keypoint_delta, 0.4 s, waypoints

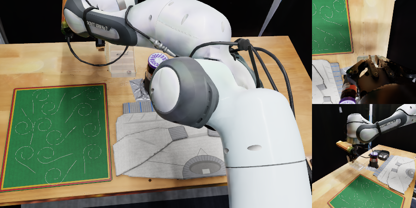R -125 753 766, -3 99 13, -10 -13 99, 16. Camera 856, 6 81 58, 100 -8 0

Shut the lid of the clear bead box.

R551508499504499498505502489
